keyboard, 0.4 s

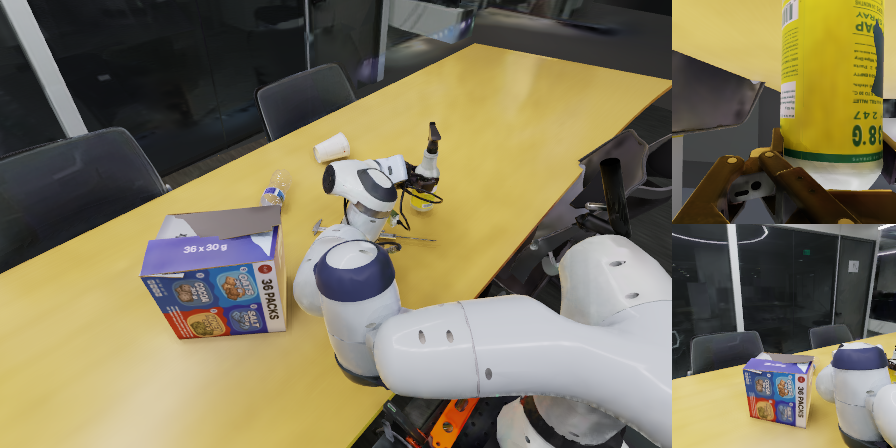R 258 650 914, 80 33 50, -53 0 85, 66. Camera 780, 0 67 74, 100 0 0

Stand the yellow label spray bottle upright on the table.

> d1 f4 x40
